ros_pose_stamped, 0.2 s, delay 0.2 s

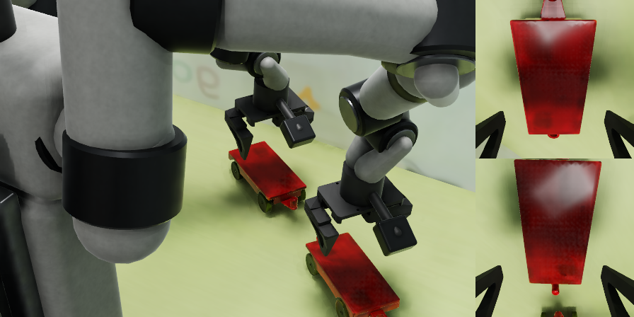R 367 -214 96, 4 4 -100, -80 60 -1, 89. L 511 7 93, 3 5 -100, -85 53 0, 89. Camera -364 -460 792, 69 42 -59, 52 -86 0
right_pose: {position: {x: 0.3672, y: -0.2140, z: 0.0963}, orientation: {x: -0.448, y: 0.894, z: 0.007, w: 0.028}}
right_gripper: {position: 0.0888}
left_pose: {position: {x: 0.5111, y: 0.0071, z: 0.0933}, orientation: {x: -0.485, y: 0.874, z: 0.016, w: 0.025}}
left_gripper: {position: 0.0890}

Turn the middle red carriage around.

right_pose: {position: {x: 0.3672, y: -0.2141, z: 0.0964}, orientation: {x: -0.448, y: 0.894, z: 0.006, w: 0.027}}
right_gripper: {position: 0.0895}
left_pose: {position: {x: 0.5107, y: 0.0058, z: 0.0636}, orientation: {x: -0.485, y: 0.874, z: 0.016, w: 0.027}}
left_gripper: {position: 0.0900}
